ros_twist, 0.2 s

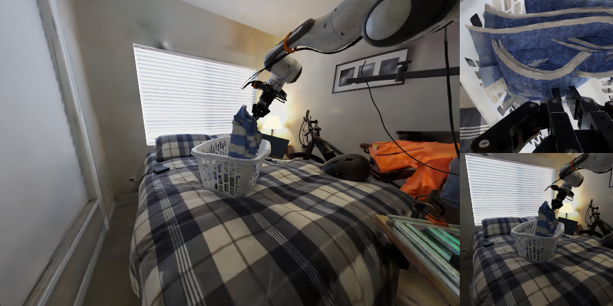R 603 -509 399, 47 13 -87, 71 -65 28, 11. Camera 470 332 415, 30 -92 -24, -95 -31 0

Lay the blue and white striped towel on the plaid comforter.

twist: {linear: {x: 0.001, y: 0.002, z: 0.002}, angular: {x: 0.00, y: 0.02, z: 0.00}}
gripper: {position: 0.000}
